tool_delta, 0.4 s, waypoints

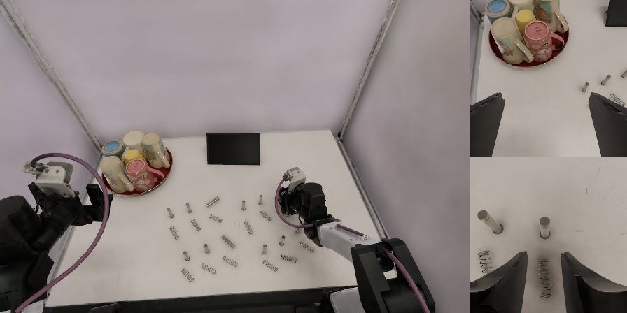R 156 781 483, -34 45 83, 92 -2 39, 36. L -374 515 334, 2 29 96, 100 4 -4, 87. Camera 859, -2 75 66, 100 3 0

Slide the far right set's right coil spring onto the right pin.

R472499500509491498499 L500500500500500500500
